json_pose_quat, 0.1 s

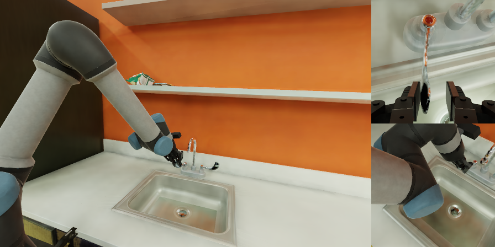R 612 -194 94, 34 -29 -89, -22 -95 22, 26. Camera -128 -468 456, 94 30 -17, 31 -95 5
{"arm": {"position": [0.612, -0.194, 0.094], "rotation": [0.133, 0.969, -0.086, 0.189], "gripper": 0.026}}

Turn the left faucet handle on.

{"arm": {"position": [0.611, -0.194, 0.095], "rotation": [0.131, 0.968, -0.092, 0.191]}}
